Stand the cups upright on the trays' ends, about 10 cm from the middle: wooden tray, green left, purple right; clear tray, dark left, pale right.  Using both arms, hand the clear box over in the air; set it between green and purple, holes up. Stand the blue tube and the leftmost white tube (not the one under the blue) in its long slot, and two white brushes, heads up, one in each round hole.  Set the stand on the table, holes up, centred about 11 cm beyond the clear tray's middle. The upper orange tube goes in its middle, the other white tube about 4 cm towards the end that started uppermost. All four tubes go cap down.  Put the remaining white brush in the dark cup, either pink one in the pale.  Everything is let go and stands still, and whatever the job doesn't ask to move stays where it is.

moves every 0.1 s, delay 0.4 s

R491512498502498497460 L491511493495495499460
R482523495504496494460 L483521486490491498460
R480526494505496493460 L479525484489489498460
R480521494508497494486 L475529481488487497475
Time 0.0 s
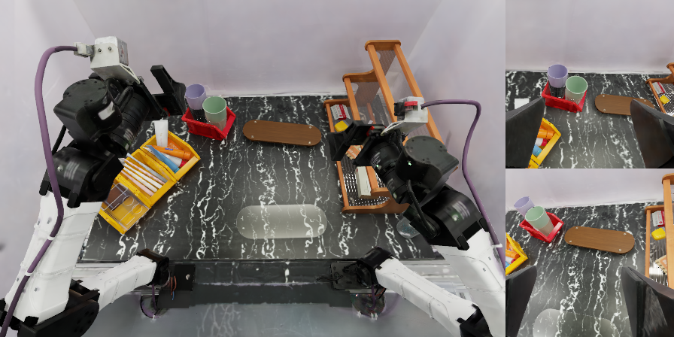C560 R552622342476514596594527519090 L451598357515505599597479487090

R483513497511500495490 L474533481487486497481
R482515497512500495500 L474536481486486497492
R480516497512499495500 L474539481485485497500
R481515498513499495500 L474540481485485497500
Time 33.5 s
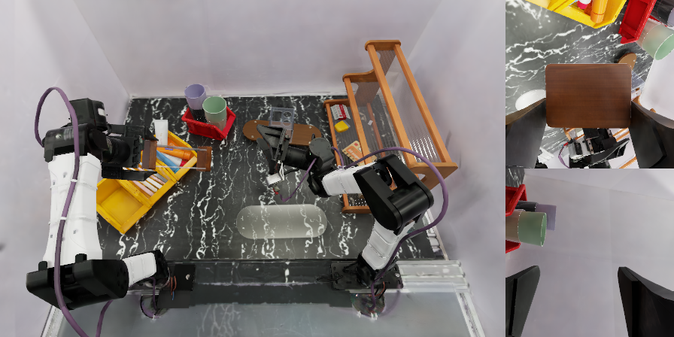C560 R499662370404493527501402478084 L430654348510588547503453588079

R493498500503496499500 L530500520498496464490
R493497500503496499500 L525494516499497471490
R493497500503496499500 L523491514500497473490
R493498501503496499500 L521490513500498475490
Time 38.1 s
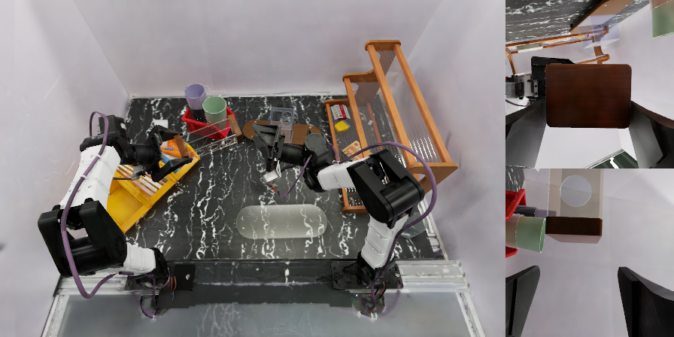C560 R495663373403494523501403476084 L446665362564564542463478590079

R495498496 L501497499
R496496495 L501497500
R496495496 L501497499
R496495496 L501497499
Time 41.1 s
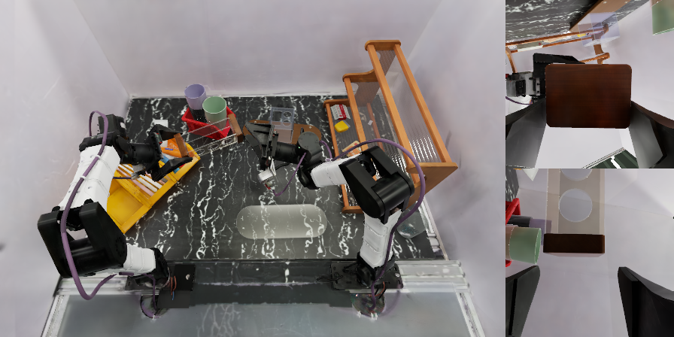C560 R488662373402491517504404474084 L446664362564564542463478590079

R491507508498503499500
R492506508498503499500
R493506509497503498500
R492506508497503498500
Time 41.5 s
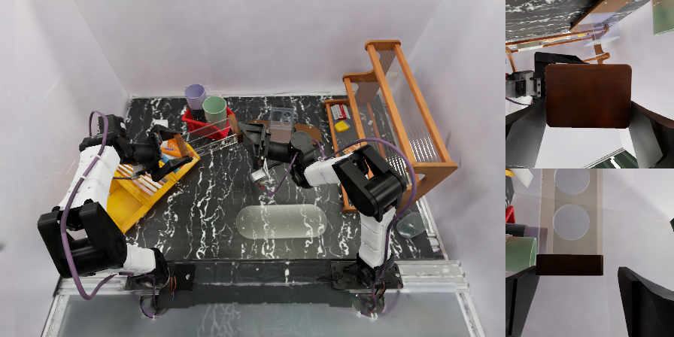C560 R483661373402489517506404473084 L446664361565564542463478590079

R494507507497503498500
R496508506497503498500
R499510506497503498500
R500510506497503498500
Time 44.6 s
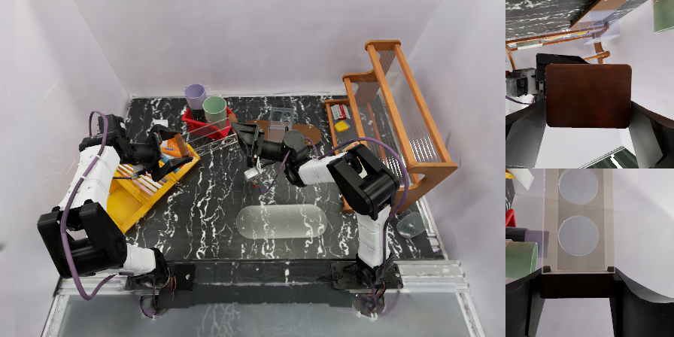C560 R480662375402490518505403475060 L446663361565563542463478590079

R501502502
R501503502
R501502502
R501502502
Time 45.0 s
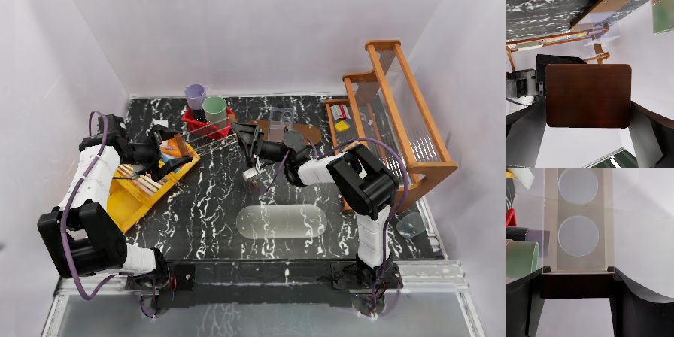C560 R480662375402490519505403475060 L446664362565564542463478590079

R501502502
R501502502 L500500500500500500514
R501502502 L500500500500500500512
R501502502 L500500500500500500512
R502495500
R502484497505499503490 L501501498
R502480496507499504490 L501501498
R502480496506499504490 L501501498
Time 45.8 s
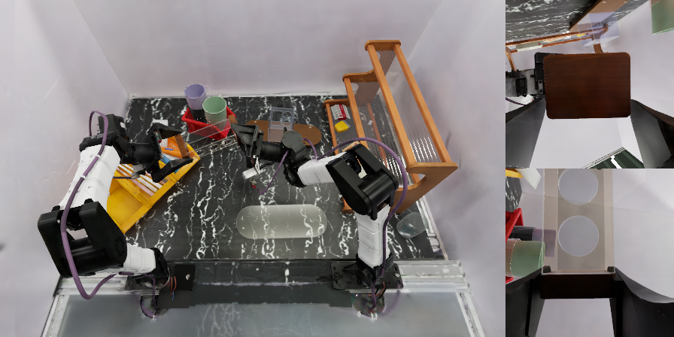C560 R480667376402495521501402480060 L446664362564563543463477590089

R502480496506499504490 L491491492
R502480496506499504490 L481482485
R502480496506498504490 L480480484
R502480496506498504490 L478474486501501502500
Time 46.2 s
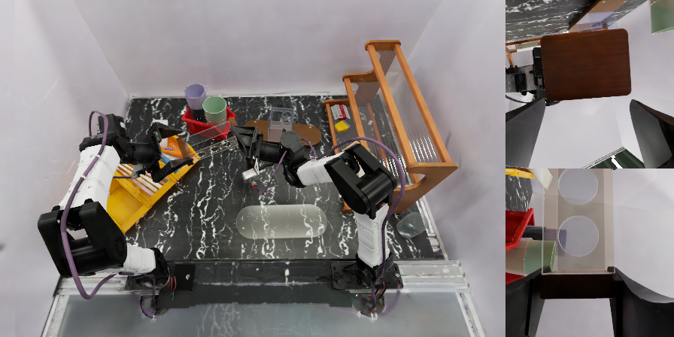C560 R480668376402496521500402481060 L446663362564563543463477590089

R502480495506498504490 L483472488503503505500
R502480495506498504490 L487474491503503505500
R509483492499500503490 L486474499506503508500
R517486489492501501490 L487476504507502511500
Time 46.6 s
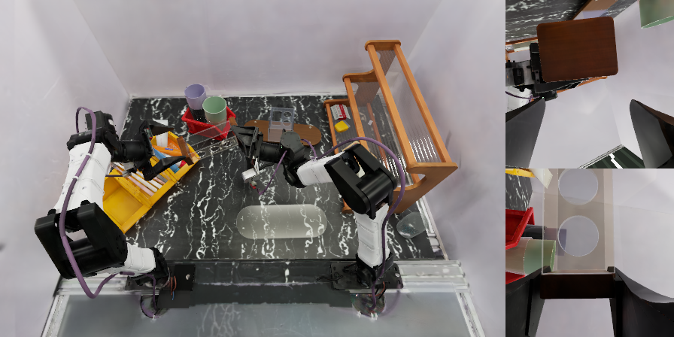C560 R480668376402496521500402481060 L439656361562564546462473588089

R519486488491501501490 L488481506506501511500
R524483486487501501490 L485478509508500514500
R526479486486502502490 L483478511508500516500
R525481488487502503490 L484482510507499514500
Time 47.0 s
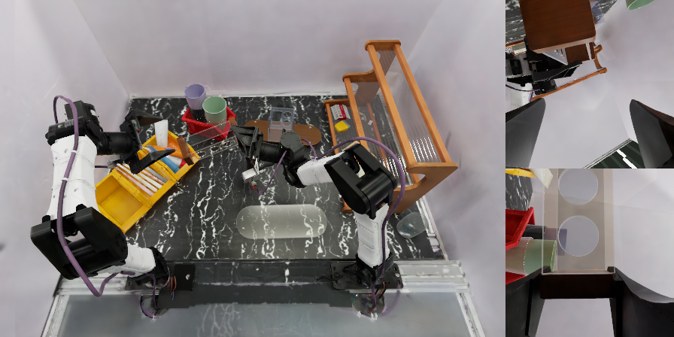C560 R480670376403498522498401484060 L436646362559563550466462586089

R528485488484503502490 L483480513508499516500
R529489488481503501490 L483480514509499517500
R525491489484502501490 L485485513507499515500
R527491487482503501490 L485486516508500518500
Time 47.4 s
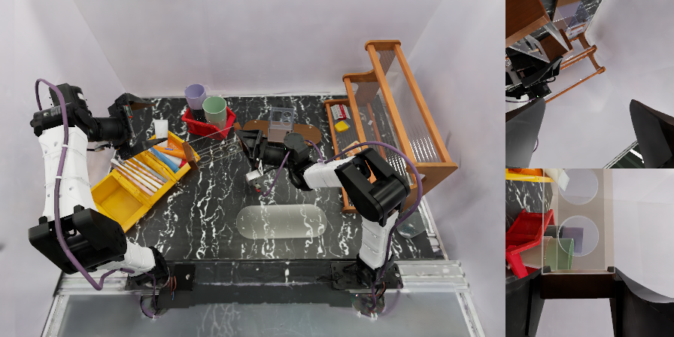C560 R485670372403505524495400499060 L432635366551563559473447580089

R528493486480503501490 L485488518508500520500
R533498483476503499490 L486488525510500524500
R535497482474503499490 L488490528510500527500
R534498481473503499490 L491498529509500529500
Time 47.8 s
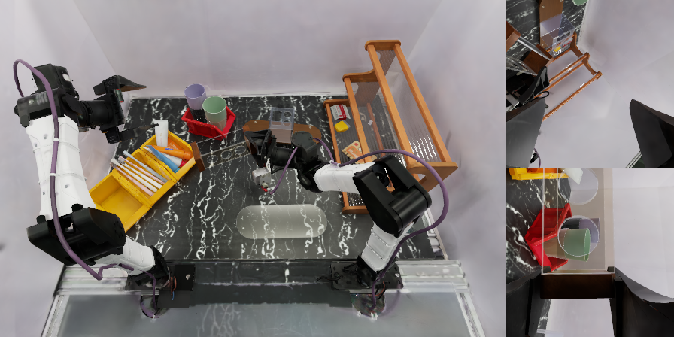C560 R492670371405512528493402516060 L429627370542562566480435574089

R532502478472502499490 L490502533509500530500
R530506475470501499490 L491509536508499532500
R529507474470500500490 L491512538508499533500
R529504474470500500490 L493517539507498534500
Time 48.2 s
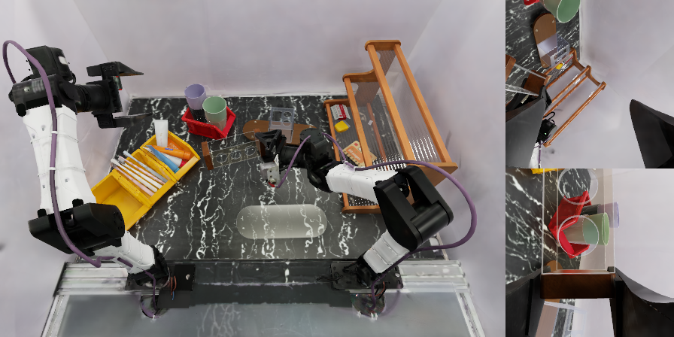C560 R501671369408522532491408538060 L427622378531562572496426567089

R527498475471499501490 L494519540507498534500
R525493475472499502490 L494521541507497535500
R523489475473499504490 L494524542507497535500
R522489473473499504490 L494527542506496535500
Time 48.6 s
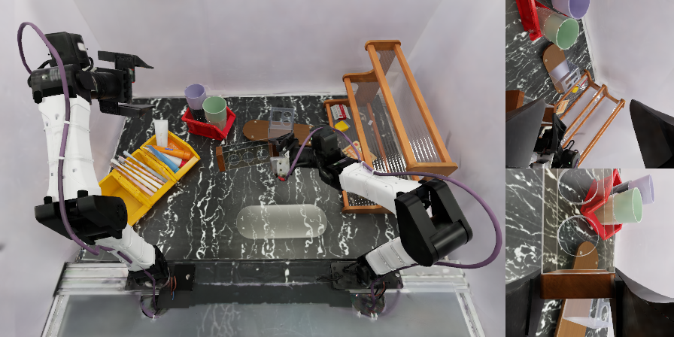C560 R512677365412537530489423563060 L429626386517565574518424562089

R522491472472499504490 L493530542504495535500
R521490472471499505490 L493530542504495535500
R521492471471499505490 L493529542505495536500
R520495470470499506490 L493528541505495536500
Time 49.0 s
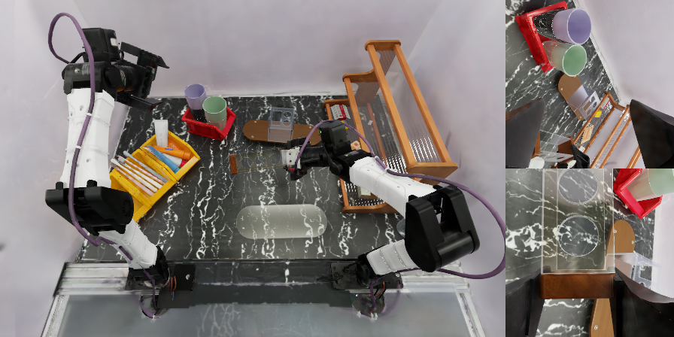C560 R521681362417549525491443582060 L433632396502564577541429558089

R519500470469499505490 L493526540505495536500
R518502469469500506490 L494525540505495535500
R516501470470500506490 L494525539505495535500
R509505473476499508490 L494525538505495535500
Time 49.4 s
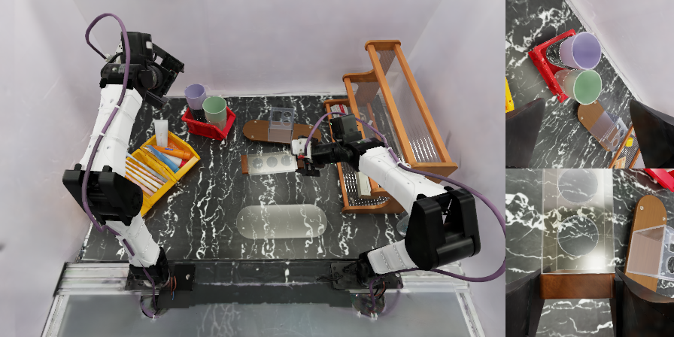C560 R532681358421559516496468595060 L437643408483560578563445555089

R502509478482498510490 L495523537505495534500
R495505482488498512490 L492514527505495527500
R491501486493498513490 L491511523505495524500
R490499487495499513490 L491507519505495522500
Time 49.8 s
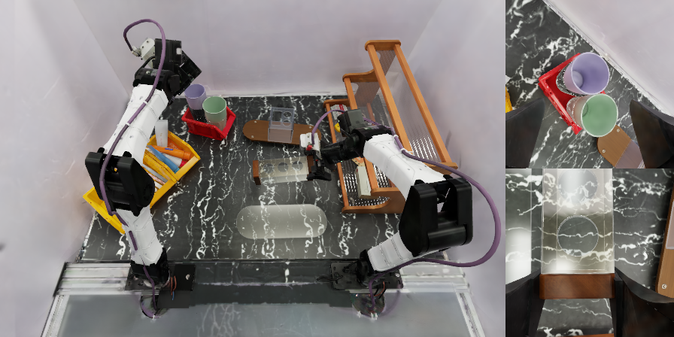C560 R539685354425566506499490599060 L440651418470552580576462553089

R489501487495499513490 L492506519505494521500
R489498489496499513490 L494508514503495517500
R489495491496499513490 L495510511502495515500
R489493491496499513490 L493505509502495513500
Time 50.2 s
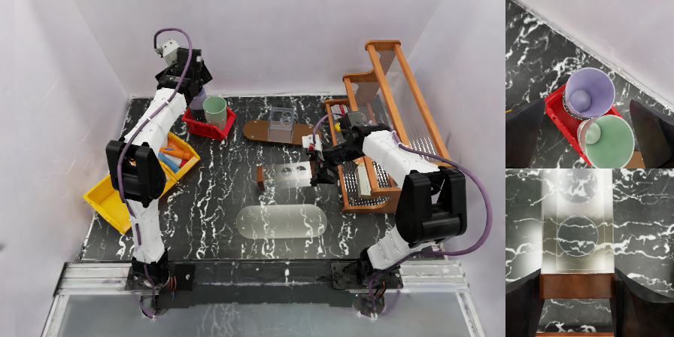C560 R541689352426567501498496600060 L441656426461541582583477551089

R489492491496499513490 L492503509503495512500
R489492491496499513490 L493504507502495510500
R489492491496499513490 L495505507502495510500
R489492491496499513490 L496504506502495509500
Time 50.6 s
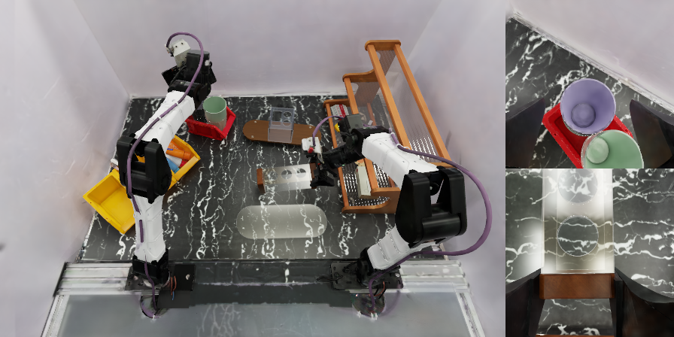C560 R541691352426567501498497600060 L442659431456534583585488551089

R489492491496499513490 L496503507502496510500
R489492491496499513490 L497502507502496509500
R489492492497498511490 L495499505503496507500
R489491494498498510490 L494497503503495505500
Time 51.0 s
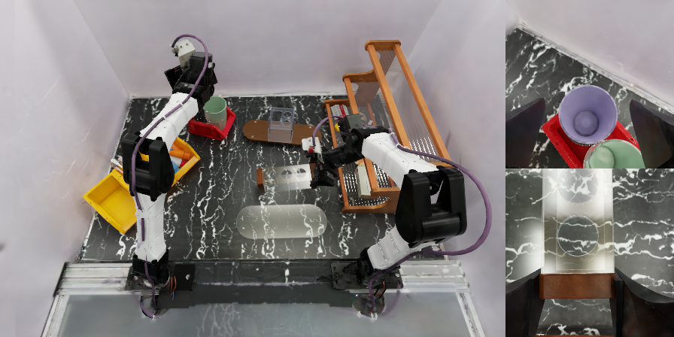C560 R541691352425567501498497600060 L442661432453531583586493551089

R490491496499498509490 L494494501503495504500
R491492496499498508490 L494495500503495503500
R491492496499499508490 L495496500502495503500
R492493496499499507490 L495496500502496503500
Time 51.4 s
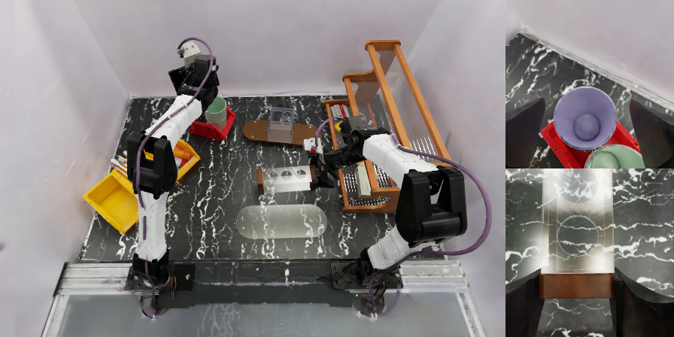C560 R540691351423564500499499600060 L443663434452529583586498550089

R492493496499499507490 L495496500502496503500
R492492496499499507490 L495497500502496503500
R492492496499499507490 L495497500502496502500
R492492496499499507490 L495497499502496502500
